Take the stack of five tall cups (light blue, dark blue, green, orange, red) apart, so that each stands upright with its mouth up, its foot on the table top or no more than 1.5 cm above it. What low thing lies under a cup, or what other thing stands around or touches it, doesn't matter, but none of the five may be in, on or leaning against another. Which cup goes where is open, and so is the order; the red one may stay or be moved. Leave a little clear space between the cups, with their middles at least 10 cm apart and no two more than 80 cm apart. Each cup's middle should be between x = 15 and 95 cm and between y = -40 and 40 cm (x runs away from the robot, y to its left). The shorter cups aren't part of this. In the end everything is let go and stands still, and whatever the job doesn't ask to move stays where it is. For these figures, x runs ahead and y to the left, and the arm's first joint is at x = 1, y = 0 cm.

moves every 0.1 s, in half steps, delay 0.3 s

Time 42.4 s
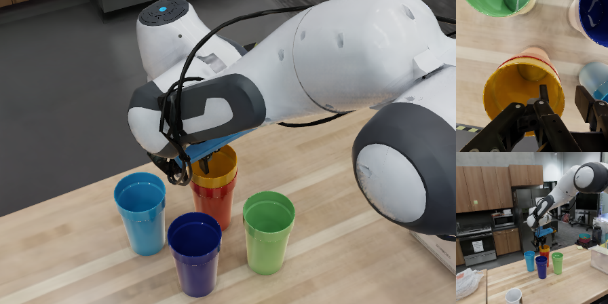C549 R485719428508600502416508447036e550602344

R493512510506502502468
R495512508504502500477
R498510506504502500486
R500506504502500498495
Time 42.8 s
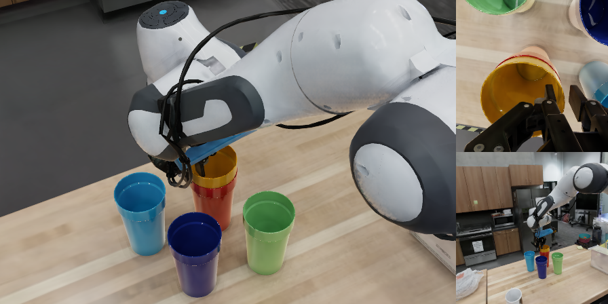C549 R485720428508600503416508447019e550602344

R500492502
R502478502
R502450502
R502424502
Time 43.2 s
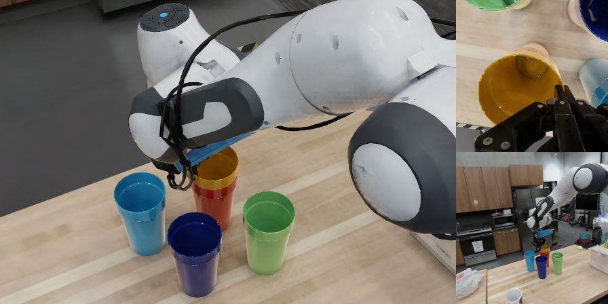C549 R484721429507600504415508447003e550602345

R504386502
R506360496
R509344493
R509340491
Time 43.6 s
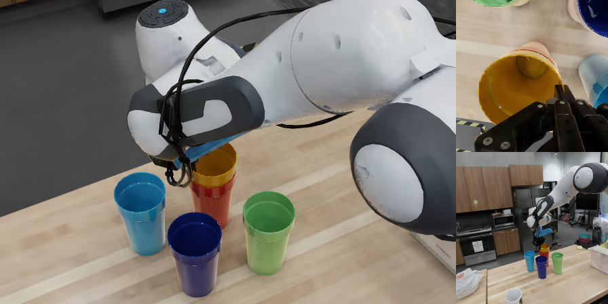C549 R483717430506600505415508447002e551601344

R509360489
R507382488
R507424488494498498498
R505456488492496499498
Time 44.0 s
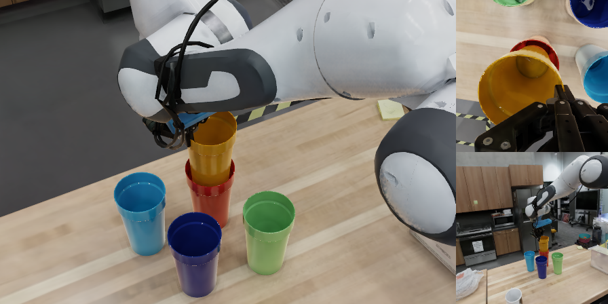C549 R483698431507600507415510448002e554598339

R505476488492496499498
R505484488492496499498
R505484488492496499498
R505484488492496499498
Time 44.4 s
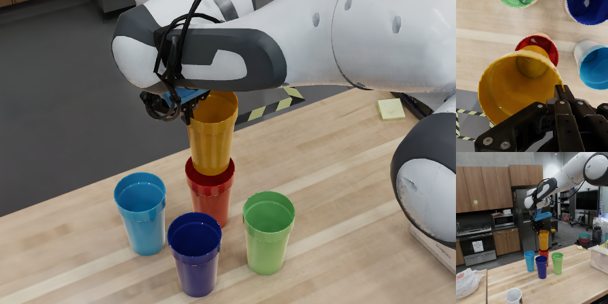C549 R484688431507599508415510449002e556596336

R503484490494496500498
R501486492
R500492496
R502496496
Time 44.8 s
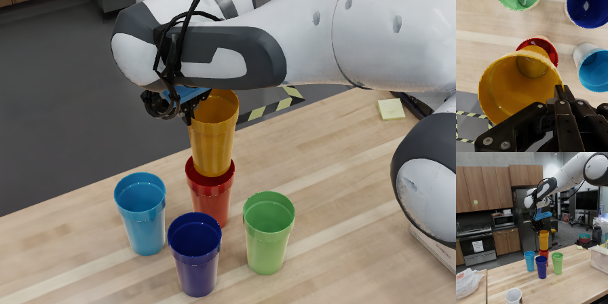C549 R484687430508600506415510448002e556596336

hold
hold
hold
hold
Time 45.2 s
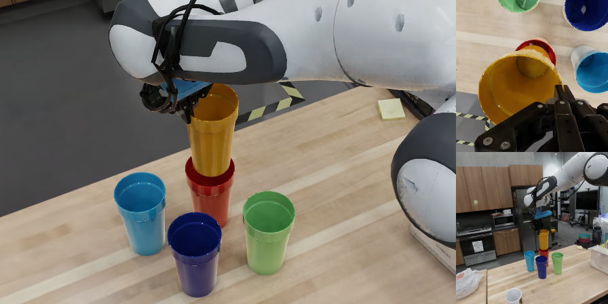C549 R484685429508600505416509447002e556596336

R521502517
R542502535
R561502552
R572502563
R572502567
R545500549
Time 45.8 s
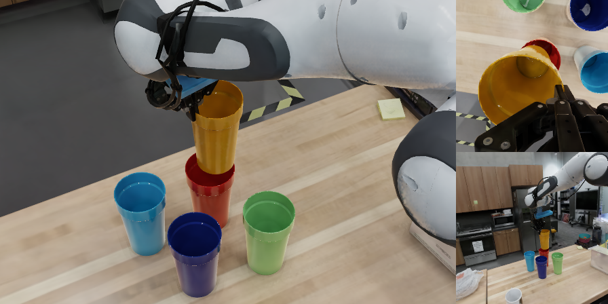C549 R487685431508600505416509447002e557596336

R541508551
R541518555
R548526565
R548550567
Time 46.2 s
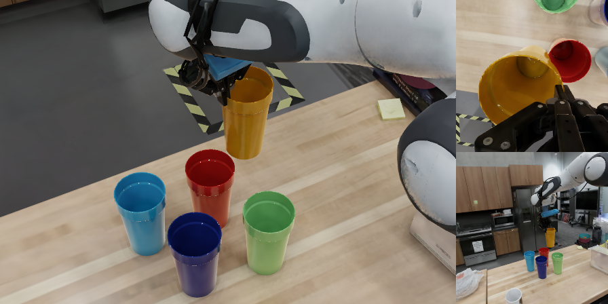C549 R499685439508600504415509447002e559596338

R540570569
R532584564
R519598551
R511606541
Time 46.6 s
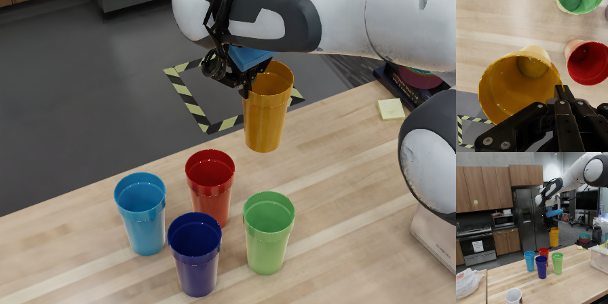C549 R508688445509600503416509447002e560597340

R506610530
R501582522
R497582516
R495580514
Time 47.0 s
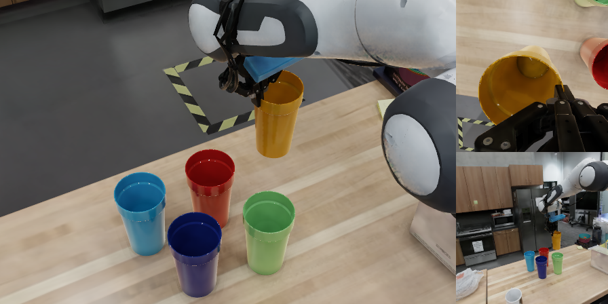C549 R513700452509600503415509447002e558600346

R495584512
R497580512
R495572510
R495560510
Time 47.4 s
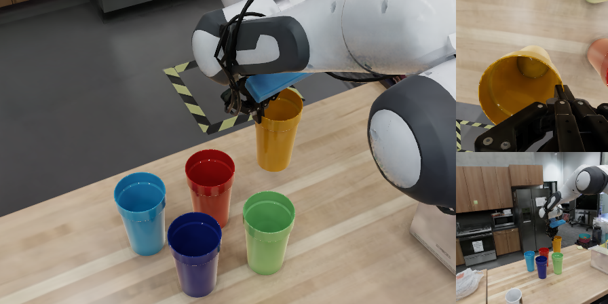C549 R513711453509600503416509447002e556603350

R493550510
R493542510
R495538510
R495534510
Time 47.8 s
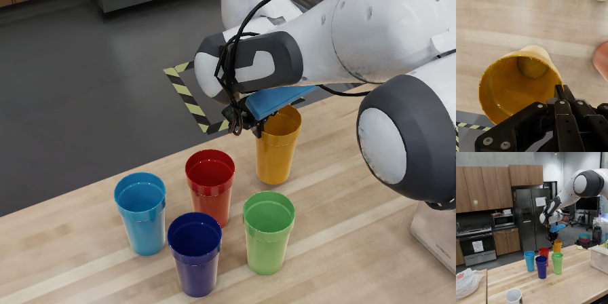C549 R514720453509600503416509447002e555605353

R495534508
R495534508
R493532508
R493526508
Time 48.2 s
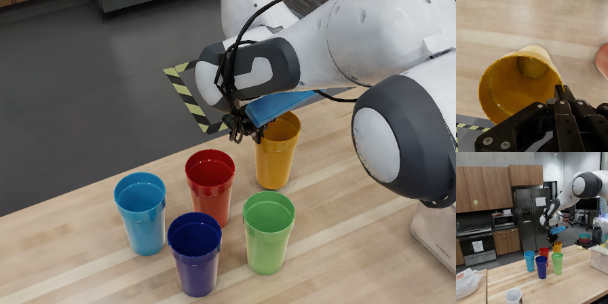C549 R514724453509600503416509447002e554606354

R493520508
R495516508
R495514508
R496512506
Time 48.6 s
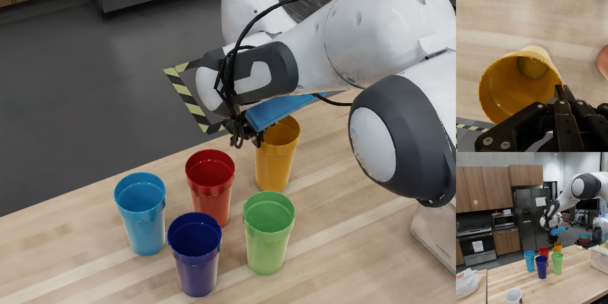C549 R514726453509600503416509447002e554607355

R498510504
R498508502500502500534
R498508500500502500534
R498506500500502500530
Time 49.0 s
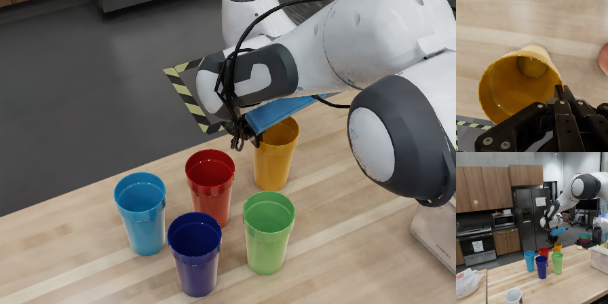C549 R513727454508600504416509447002e554608355

R498500500500502500522
R498494500500500500513
R500492498
R500492498
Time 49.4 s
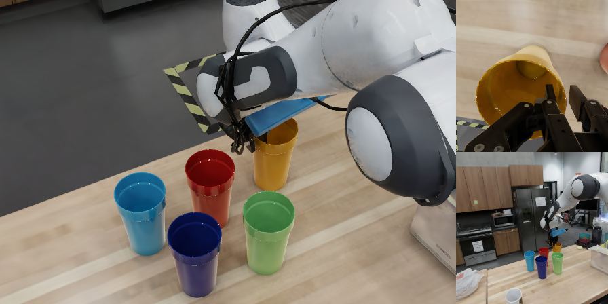C549 R513729454507600505416509447027e553608356

R500492498
R500492498
R500492498
R500494498
R500496498
hold
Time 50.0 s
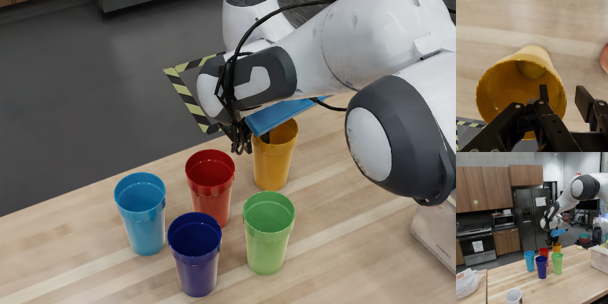C549 R513729454507600505416509447036e553608356

hold
R502500496
R502500496
R502500496
